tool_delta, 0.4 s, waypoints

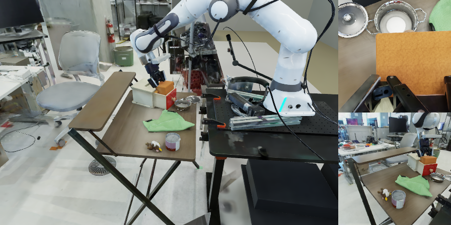R -38 574 1172, 43 87 -24, -48 0 -88, 54. Camera 675, 0 53 85, 100 0 0

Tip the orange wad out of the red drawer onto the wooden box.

R524498460500499500462
